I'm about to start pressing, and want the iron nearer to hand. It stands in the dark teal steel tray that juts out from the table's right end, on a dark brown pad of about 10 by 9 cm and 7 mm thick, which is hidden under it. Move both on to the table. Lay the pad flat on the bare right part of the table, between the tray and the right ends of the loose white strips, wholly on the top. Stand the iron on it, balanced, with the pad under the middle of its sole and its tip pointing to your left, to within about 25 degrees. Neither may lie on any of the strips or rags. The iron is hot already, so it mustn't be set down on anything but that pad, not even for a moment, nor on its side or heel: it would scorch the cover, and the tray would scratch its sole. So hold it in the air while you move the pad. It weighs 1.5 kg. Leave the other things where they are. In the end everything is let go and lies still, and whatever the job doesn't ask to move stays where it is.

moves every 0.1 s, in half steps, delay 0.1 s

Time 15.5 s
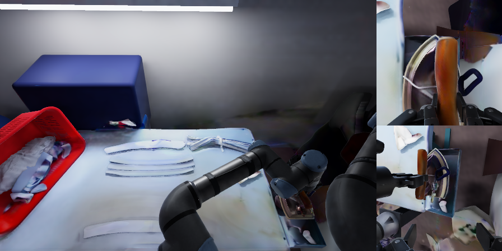C544 R667666343466594495593535513088 L632708357530595510595470506032

L498502502498498500490
L487496510498492502490
L469486520498484502490
L445474536498476504490
L418458548498466504490
L392446561498456504490
L363438568498446504490
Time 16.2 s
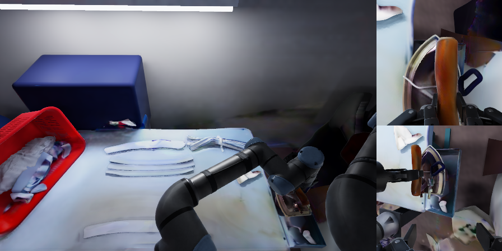C544 R667666343466594495593535513088 L627705360528595511595471514032

L335434569496438503490
L307432565496430503490
L281432558498424504490
L259438547498420504490
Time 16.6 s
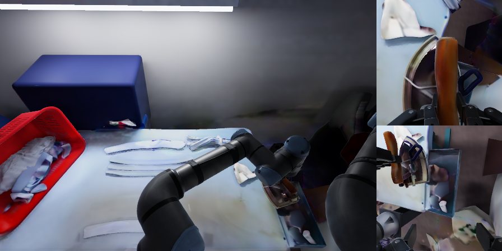C544 R667666343466594495593535513088 L605696370522596517587473541032

L238444533498416504490
L294460519500434504490
L282468506500434504490
L271478492500432502490
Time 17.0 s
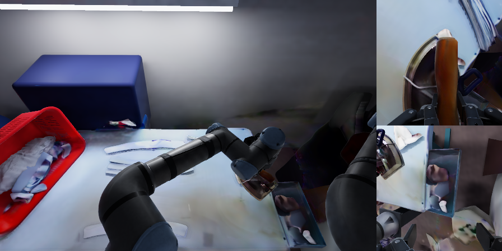C544 R667666343466594495593535513088 L580690374515596521572474564032

L245486477502424502490
L293492479502440502490
L283500466502436502490
L278510453504436500490
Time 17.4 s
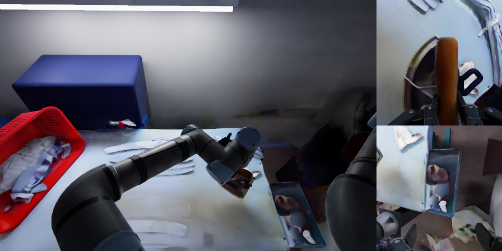C544 R667666343466594495593535513088 L554688372508597525552475581032

L264518439504432500490
L255528426506430501490
L262536419506430501490
L280542417506436501490
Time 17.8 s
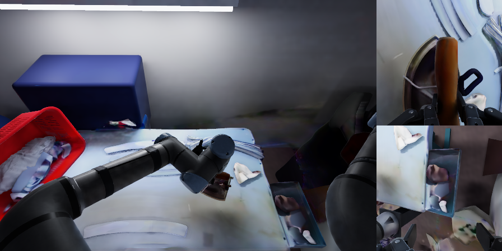C544 R667666343466594495593535513088 L523689365500596528525473593032

L304544418506442501490
L336542426504450500490
L369538438504460500490
L405530454502472500490
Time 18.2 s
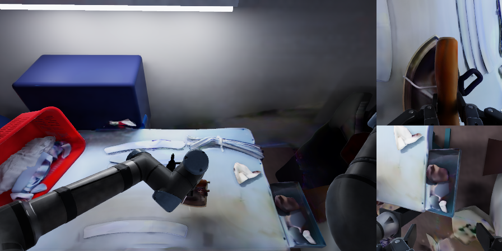C544 R667666343466594495593535513088 L503693356494595529505471596032

L439520470502482500490
L464514482502490500490
L481508492
L489504495
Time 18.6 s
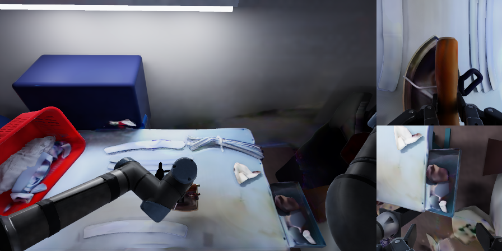C544 R667666343466594495593535513088 L494696352491595530496470595032

L494504497
L496502500
hold
hold
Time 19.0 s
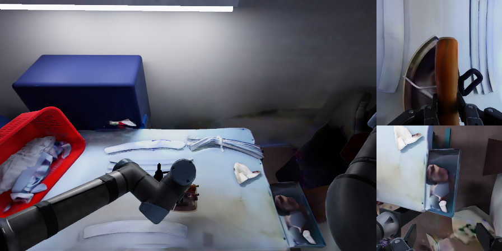C544 R667666343466594495593535513088 L493696351491595530495470595032

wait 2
R500506504502498500500
R499522512504490498500
R497550526507480495500
R493584541509466493500
R487616555513450490500
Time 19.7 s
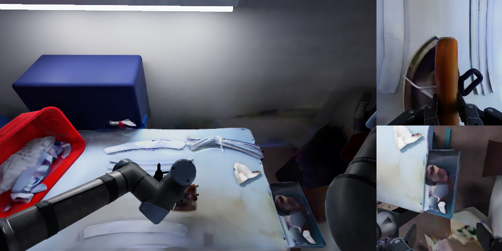C544 R667668344467594495593534517088 L493697351491595530495470595032

R478646566516436488500
R467674573518424484500
R453692575520414482500
R439706569522406483500
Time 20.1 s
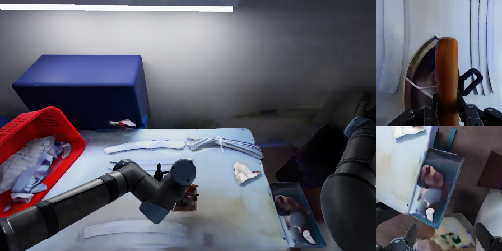C544 R664687353474596494586526545088 L493697351491595530495470595032

R426710562523400481500
R416710548521398480500
R407702535521398480500
R401688518519398480500
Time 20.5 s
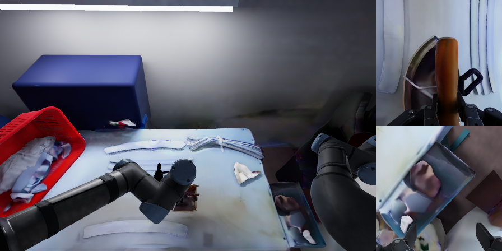C544 R657709360483598494566516574088 L493696351491595530495470595032

R401672504516402482500
R404650492514408484500
R411628483512418483500
R422606478510428485500
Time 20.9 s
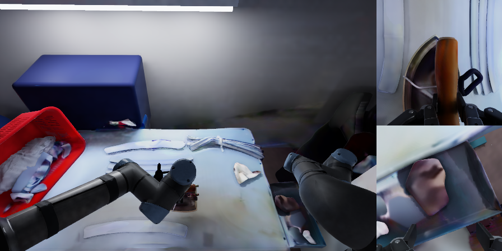C544 R645730361493600496531506595088 L493696351491595530495470595032

R436582476507442489500
R452558480505458491500
R469536486505472495500
R483520492502484496500
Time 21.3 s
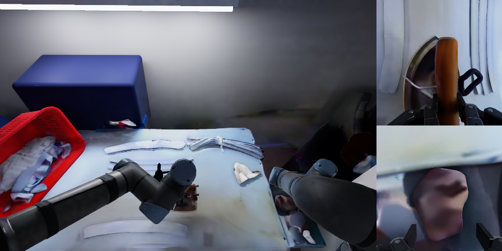C544 R637741359499600499506501600088 L493696351491595530495470595032

R491510495502492498500
R496504498
hold
hold
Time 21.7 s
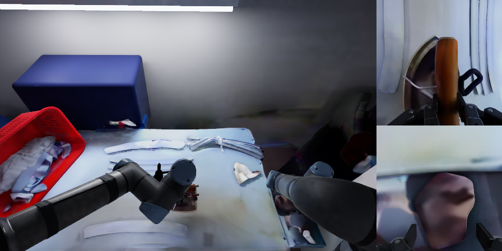C544 R636743358500600500501500600088 L493696351491595530495470595032

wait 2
R498502500
R498504500
R498506500
R498506500
R498506498
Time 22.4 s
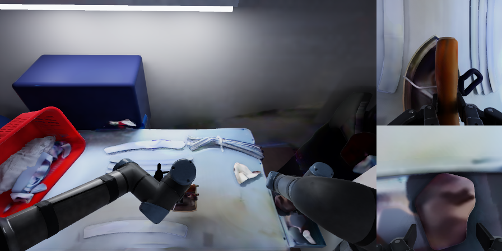C544 R635743358500600500501500600088 L493696351491595530495470595032

R500508498
R500508500
R500508500
R500508500
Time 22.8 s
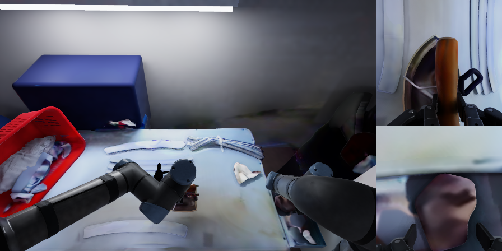C544 R635744358500600500501500600088 L493696351491595530495470595032

R500508500
R500508500
R500508500
R500508500
